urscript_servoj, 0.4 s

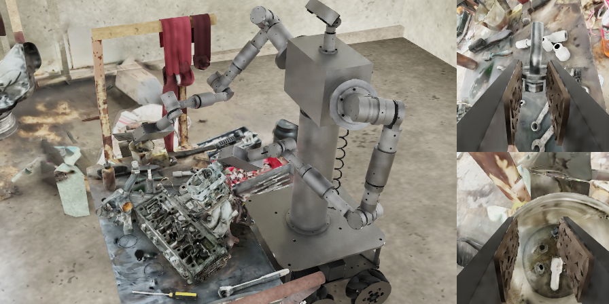R joints 132 -95 -99 -76 -21 98 97, 587 -387 115, 42 -59 -68, -90 -34 -26, 29. L joints 76 106 -39 -106 -1 52 32, 333 -58 152, 40 -71 -58, -82 1 -57, 16. Camera 869 1469 1317, -29 -77 -56, -94 35 0
servoj([2.2966, -1.6513, -1.7277, -1.3190, -0.3725, 1.7144, 1.6961]) # right
rq_move(160) # right
servoj([1.3242, 1.8552, -0.6850, -1.8530, -0.0157, 0.8993, 0.5661]) # left
rq_move(201) # left

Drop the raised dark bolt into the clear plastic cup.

servoj([2.1722, -1.5896, -1.8490, -1.6765, -0.2288, 1.7411, 1.3255]) # right
rq_move(161) # right
rq_move(255) # left
